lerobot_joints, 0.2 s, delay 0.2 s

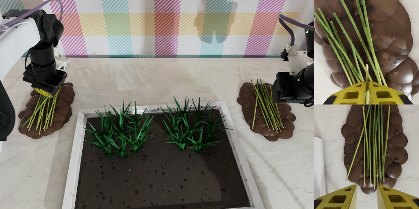R joints -3 96 75 -40 -2 -1, 415 -324 130, 48 0 -88, -2 -100 -1, 19. L joints -3 145 139 -80 -13 13, 507 315 60, 8 22 -97, -26 -94 -24, 3. Camera -30 -1 585, 68 -1 -73, -1 -100 0
{"right_j1.pos": -3.2, "right_j2.pos": 96.0, "right_j3.pos": 74.6, "right_j4.pos": -39.6, "right_j5.pos": -2.1, "right_j6.pos": -1.2, "right_grip.pos": 20, "left_j1.pos": -3.0, "left_j2.pos": 144.9, "left_j3.pos": 139.4, "left_j4.pos": -79.7, "left_j5.pos": -12.9, "left_j6.pos": 12.7, "left_grip.pos": 4}

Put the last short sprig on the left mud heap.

{"right_j1.pos": -3.3, "right_j2.pos": 96.0, "right_j3.pos": 74.6, "right_j4.pos": -39.6, "right_j5.pos": -2.1, "right_j6.pos": -1.2, "right_grip.pos": 21, "left_j1.pos": -2.9, "left_j2.pos": 143.2, "left_j3.pos": 131.4, "left_j4.pos": -73.5, "left_j5.pos": -12.6, "left_j6.pos": 13.1, "left_grip.pos": 0}
